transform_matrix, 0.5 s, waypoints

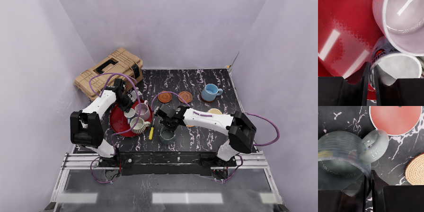R 181 -33 72, 26 20 -95, 79 -61 9, 6. L 306 251 78, 19 -26 -94, -78 -62 1, 6. Camera -126 23 852, 51 2 -86, 0 -100 -3
right matrix: 0.555 0.790 0.261 0.181 0.771 -0.606 0.196 -0.033 0.313 0.092 -0.945 0.072; gripper: 0.006
left matrix: 0.593 -0.782 0.194 0.306 -0.736 -0.623 -0.264 0.251 0.327 0.014 -0.945 0.078; gripper: 0.006

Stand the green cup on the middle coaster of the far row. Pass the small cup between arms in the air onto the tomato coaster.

right matrix: 0.555 0.787 0.271 0.183 0.764 -0.611 0.208 -0.029 0.329 0.091 -0.940 0.114; gripper: 0.000
left matrix: 0.593 -0.781 0.197 0.307 -0.735 -0.624 -0.264 0.250 0.329 0.012 -0.944 0.167; gripper: 0.000
